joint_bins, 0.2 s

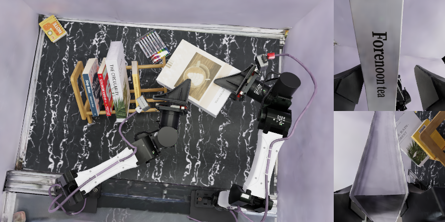R joints -11 103 109 -36 -69 60, 422 -212 395, 48 86 -18, -5 -18 -98, 42. L joints -57 111 103 6 -53 -101, 402 -113 391, 100 -8 -2, 3 16 99, 84. Camera 212 -69 1231, 13 1 -99, 8 -100 0

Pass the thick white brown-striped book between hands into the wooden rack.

128 128 128 128 128 128 0 128 128 128 128 128 128 164
